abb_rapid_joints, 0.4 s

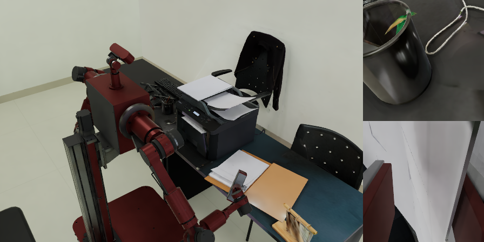R joints 100 -46 -101 -85 90 49 51, 456 -405 48, 60 58 -55, -59 -14 -80, 23. L joints -66 -83 114 -139 30 52 -8, 460 413 151, 92 -2 -40, -14 -95 -28, 92. Camera -544 -1269 1334, 48 67 -56, 81 -59 0
T_ROB_R: MoveAbsJ [100.1,-45.5,-100.8,-85.5,89.9,49.2,51.1], vmax, fine, tool0;
T_ROB_R: g_MoveTo 23.4;
T_ROB_L: MoveAbsJ [-65.6,-83.0,114.2,-138.9,30.2,52.2,-8.0], vmax, fine, tool0;
T_ROB_L: g_MoveTo 91.8;

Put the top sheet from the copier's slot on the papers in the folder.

T_ROB_R: MoveAbsJ [86.8,-43.0,-95.0,-91.3,94.0,41.5,45.7], vmax, fine, tool0;
T_ROB_R: g_MoveTo 21.4;
T_ROB_L: g_MoveTo 91.6;
